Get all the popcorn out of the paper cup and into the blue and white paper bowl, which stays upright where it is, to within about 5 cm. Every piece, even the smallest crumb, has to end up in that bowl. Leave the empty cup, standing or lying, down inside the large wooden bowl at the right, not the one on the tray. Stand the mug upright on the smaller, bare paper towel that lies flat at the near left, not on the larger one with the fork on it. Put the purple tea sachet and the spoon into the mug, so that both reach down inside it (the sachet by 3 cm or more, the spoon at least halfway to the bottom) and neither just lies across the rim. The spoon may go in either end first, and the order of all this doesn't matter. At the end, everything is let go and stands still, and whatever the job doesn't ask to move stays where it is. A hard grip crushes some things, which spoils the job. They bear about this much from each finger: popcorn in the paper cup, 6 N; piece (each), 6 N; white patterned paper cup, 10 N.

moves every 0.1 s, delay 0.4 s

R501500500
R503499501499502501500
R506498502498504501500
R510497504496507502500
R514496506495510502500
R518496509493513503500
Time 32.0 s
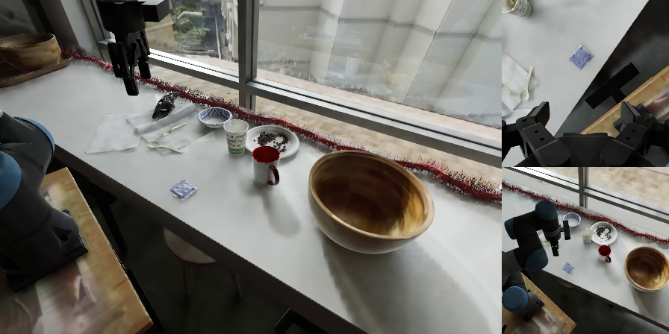C542 R441561382497600498503499400085

R523496511491515503500
R527496514490518504500
R532497518488520503500
R536499521486522503500
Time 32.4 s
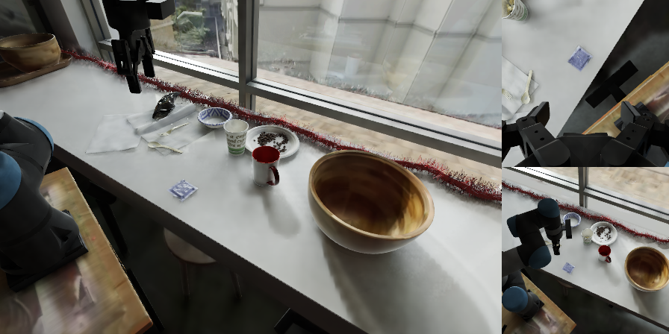C542 R443560383496600496498496400085

R539501525485524502500
R542505529483526501500
R544509533481527499500
R546513537480528498500
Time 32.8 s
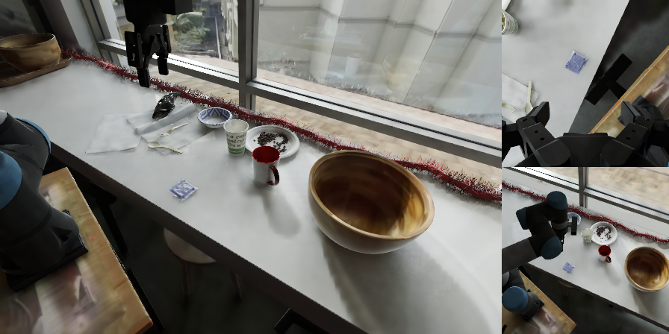C542 R449559386492599489484488402085

R547518541479528496500
R548524545478528494500
R547530549477528492500
R546536552476527490500
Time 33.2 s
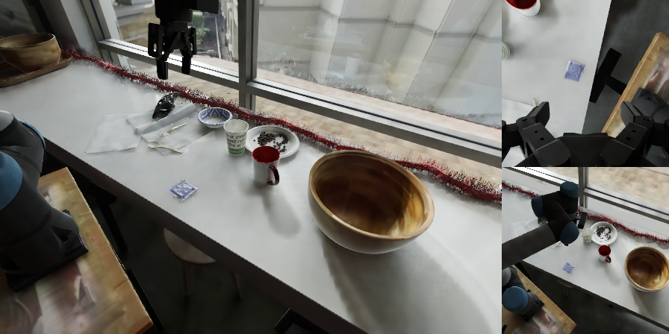C542 R460559392488597479464475410085

R544542555476526488500
R541547557476525486500
R537552558476524484500
R533557559476523482500
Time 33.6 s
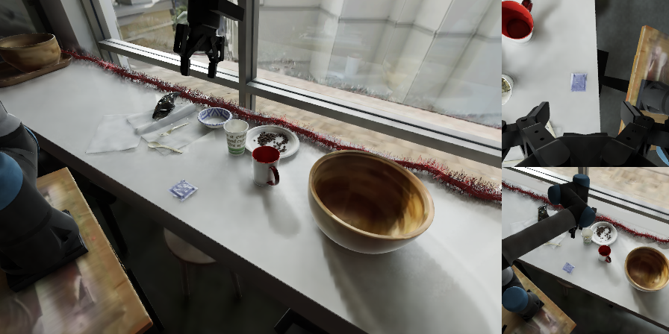C542 R471564403485592465443463427085

R529561559477522481500
R524565558478520480500
R520568557479518479500
R515569554480516478500
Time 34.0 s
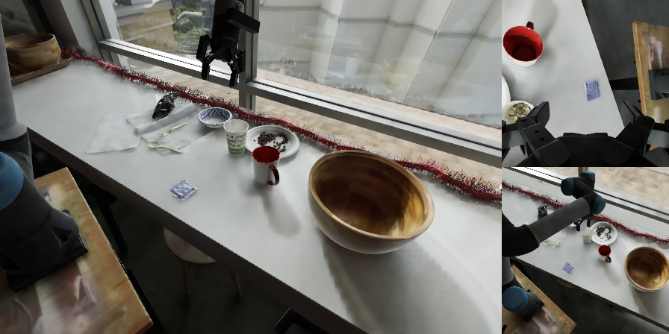C542 R481572414485587452427458446085

R511570551481515478500
R507569548483513478500
R504567544484511478500
R501564540486510479500
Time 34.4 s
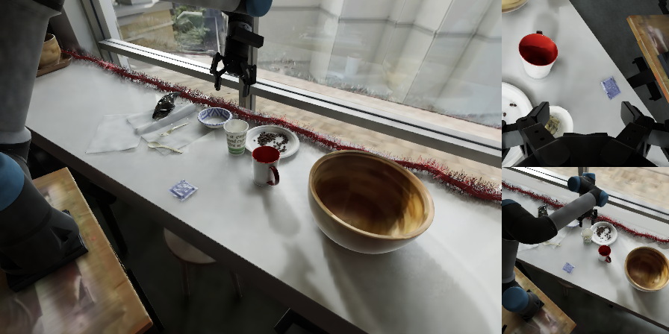C542 R488587428488578439413462469085

R498560535488508480500
R497555530489507482500
R496549525491505484500
R495542521493504487500
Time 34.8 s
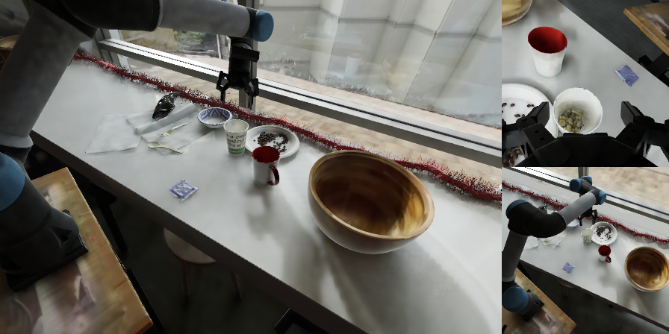C542 R491603441494570429404476485085

R495534516494503490500
R496525511496502493500
R497517507497501495500
R498511503498501497500
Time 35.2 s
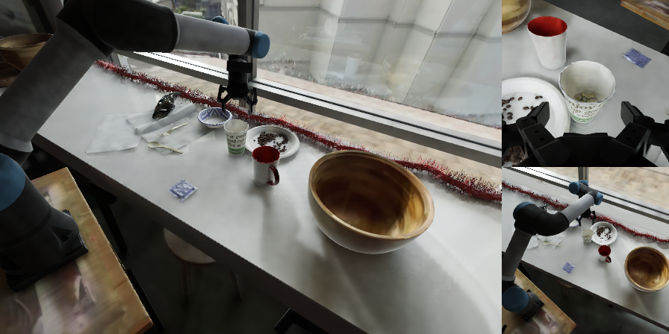C542 R491616449500563422401491493085

R498507501
R499504500
R499503500
R499503500
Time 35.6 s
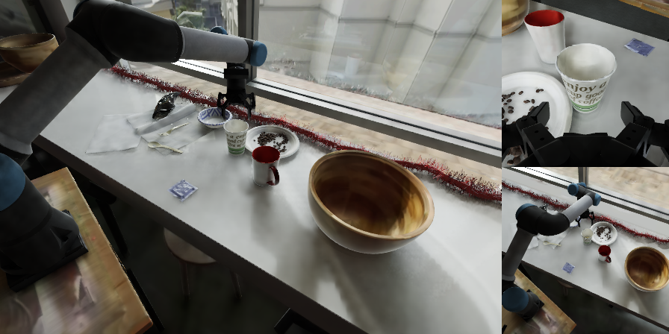C542 R490623453503560420400499496085

R499502500
R499502500
hold
hold
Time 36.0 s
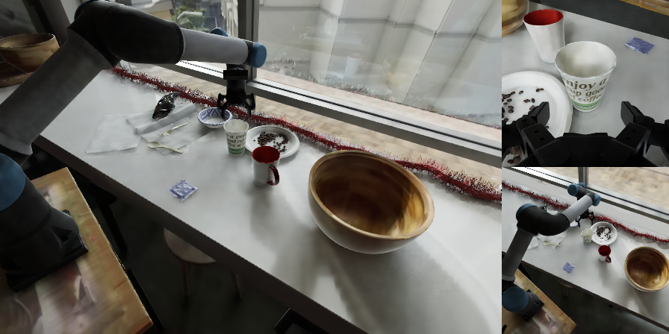C542 R490624453503559419400501496085

hold
hold
hold
R502513476491500500500
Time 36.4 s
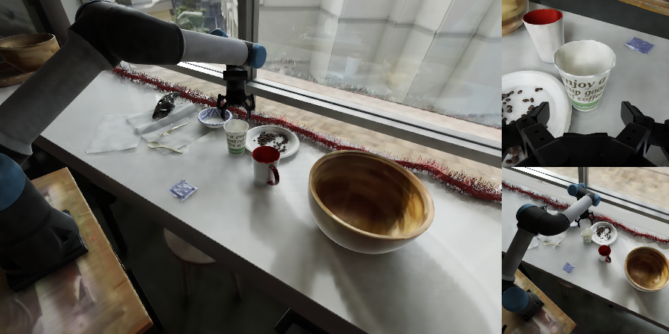C542 R490625453503559419400500496085

R504535434476500499500
R504545413469500499500
R504540422472500499500
R502528444480499500500
R501516467489499500500
R500508483494500500500
R500504491
R500502495
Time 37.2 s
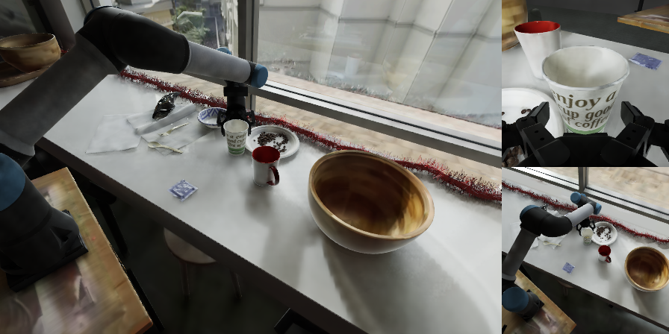C542 R491634437503541409400500496085

R500501497
hold
hold
hold
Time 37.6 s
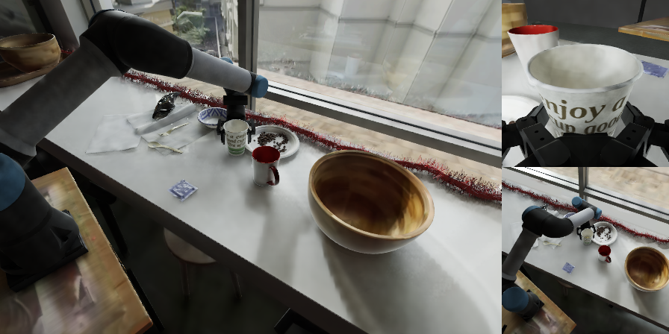C542 R491636432504534406400500496085

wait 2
R500500501501500500487
R500500501501500500487
R500500501501500500487
hold
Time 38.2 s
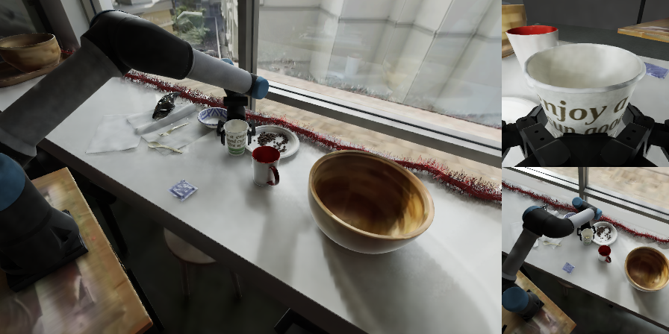C542 R491637431504534406400500496085

R500498501500500500495
R500498501
R500498501
hold
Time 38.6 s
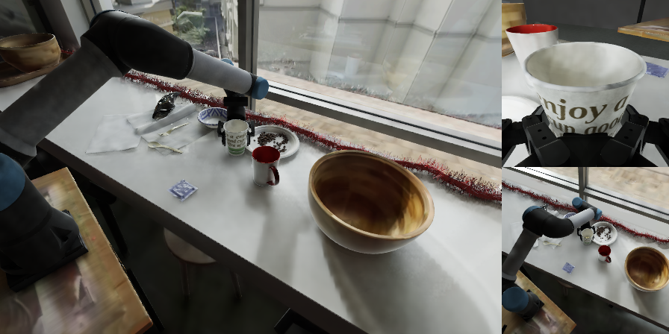C542 R491637431504534406400500496075

hold
hold
hold
hold
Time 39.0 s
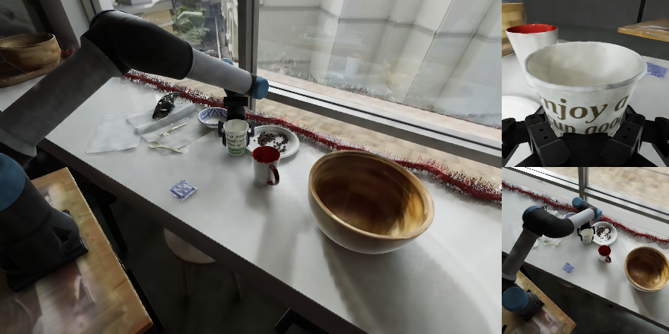C542 R491637431503534406400500496072

R500495500
R500489499
R500484499502499501500
R500480499505497501500
R501479499508496502500
R501478500511494503500
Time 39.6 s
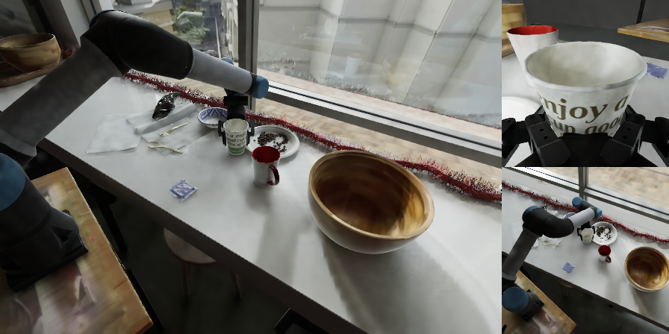C542 R491636431503534406400500496072

R501478500513493504500
R501477500514493504500
R500477499515492504500
R500477499515492504500
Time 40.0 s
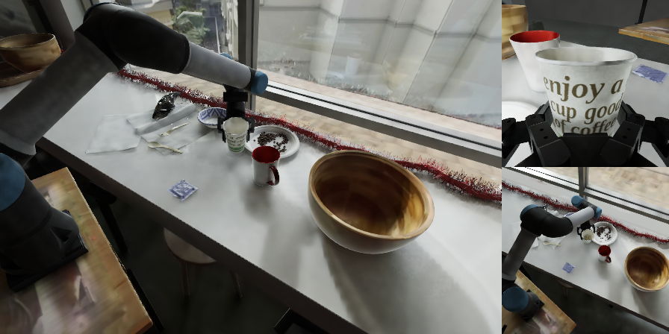C542 R491632431505537407400499495072

R500477499516492504500
R501478499516492504500
R501483499512494503500
R501488498508496502500
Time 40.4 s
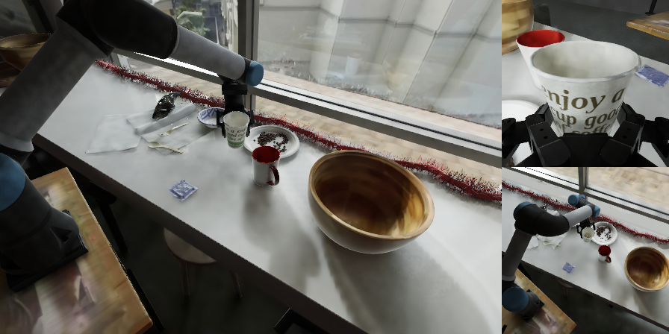C542 R491627432509548412401497489072

R501493498505498501500
R500497498
R500498498
hold
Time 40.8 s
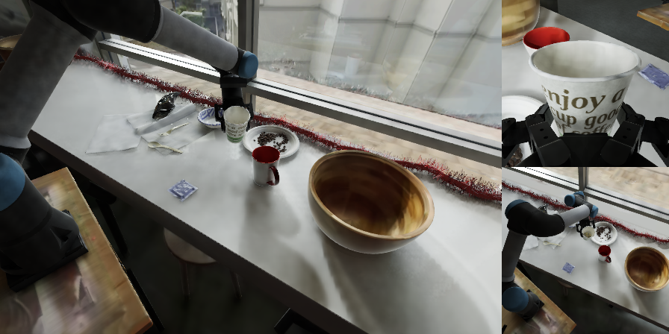C542 R491622432512558420402496482072

hold
hold
hold
hold
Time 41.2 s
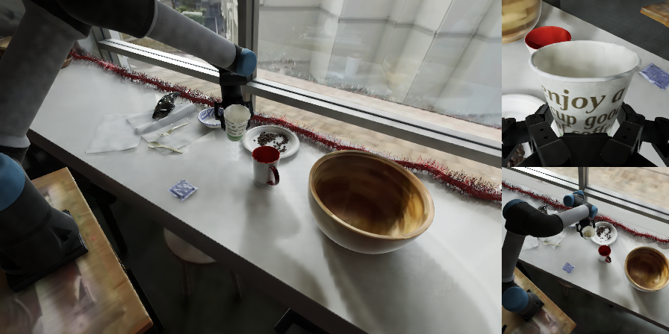C542 R491621432513561422402496480072

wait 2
R496502517503499501500
R482506561511496502500
R459509620523491504500
R460509612521491504500
R434508656530486507500
R445506621524488506500
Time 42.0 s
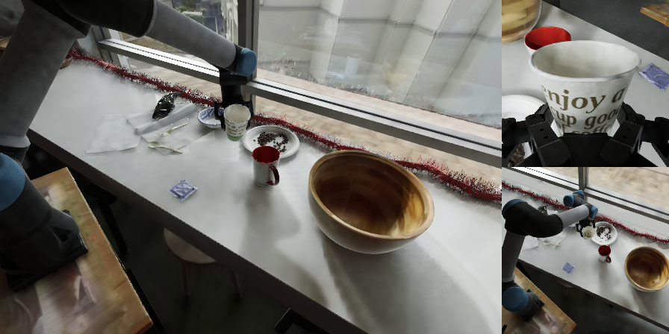C542 R491620432513562422402496480072

R421503649530484509500
R436502614523487507500
R420498626525485509500
R438498593518488506500
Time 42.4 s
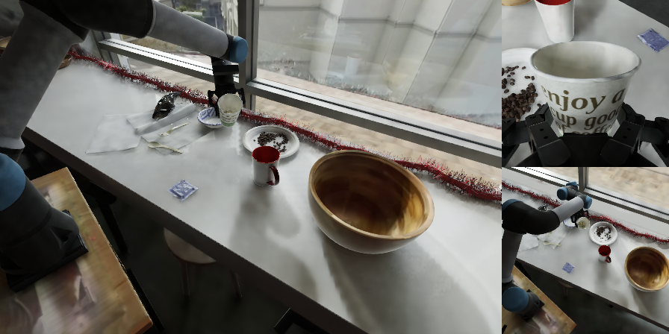C542 R482622459516575436404497473072

R441497581516489506500
R459499555511492504500
R473501535507495503500
R484502520504497502500
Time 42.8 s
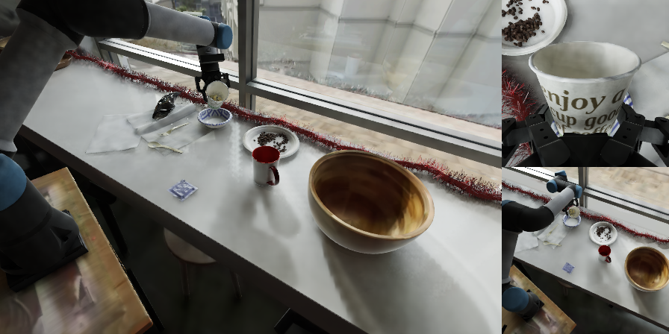C542 R466621490517588456408499462072

R491503510
R495504505
R497504503
R498504502
